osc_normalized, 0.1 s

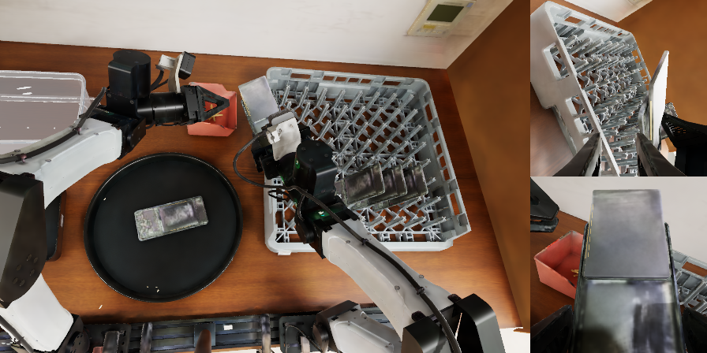R 390 -123 197, 91 27 -33, 35 -91 22, 73. L 446 -15 207, 34 -90 -27, -39 -39 83, 24. Camera 48 -12 760, 39 -15 -91, -3 -99 15

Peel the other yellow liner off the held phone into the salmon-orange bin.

[0.000, 0.000, 0.000, -0.006, 0.003, -0.002, -0.15, -0.005, -0.041, -0.005, -0.027, 0.017, 0.022, 0.47]
